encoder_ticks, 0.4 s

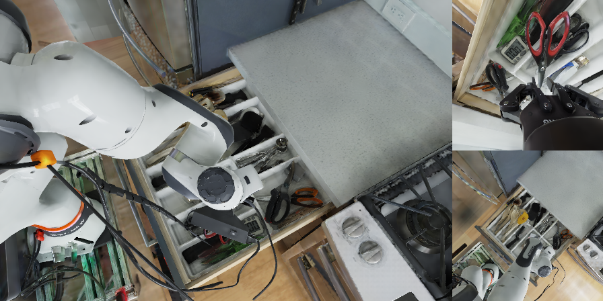R joints -42 11 28 -151 45 167 -106, 427 -106 -55, 20 19 -96, -72 69 -1, 36. Camera 299 -345 783, 18 41 -89, 92 -39 1
1569,2168,2367,325,2562,3949,846,36

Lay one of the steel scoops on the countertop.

1704,2206,2297,381,2394,3974,1194,27
